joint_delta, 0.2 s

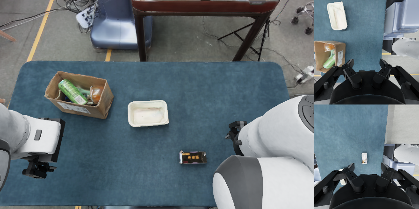R joints 1 -41 0 -154 0 113 45, 331 -245 320, 1 -1 -100, -100 -3 -1, 85. L joints 0 -40 1 -153 1 111 46, 329 257 322, -1 -1 -100, -100 0 1, 85. Camera 248 -31 867, 39 0 -92, 2 -100 0

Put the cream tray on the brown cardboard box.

R496497494498496499493500 L497505495496497512495460
